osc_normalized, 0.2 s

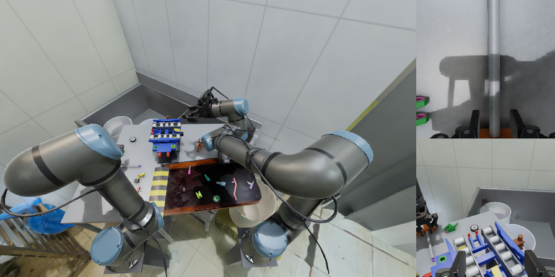R 563 25 369, 39 82 -42, 90 -43 0, 65. L 455 500 37, 0 8 -100, -100 -3 0, 36. Camera -92 -51 951, 63 -4 -77, -4 -100 2

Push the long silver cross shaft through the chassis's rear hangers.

[0.000, 0.000, 0.000, 0.000, 0.000, 0.000, -0.48, 0.001, 0.005, -0.052, 0.000, 0.000, 0.000, 0.19]
